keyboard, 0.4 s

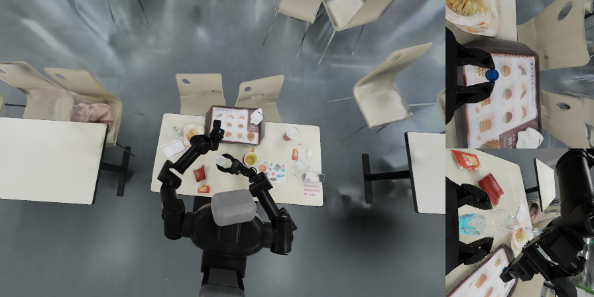R -23 1325 170, -78 47 41, 47 0 89, 61. L -27 1389 398, 11 81 58, 99 -2 -17, 30. Camera 1452, 0 98 18, 100 0 0

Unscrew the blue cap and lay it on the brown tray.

R> x40 L> a6 f33 s3 k2 q2 j1 x30
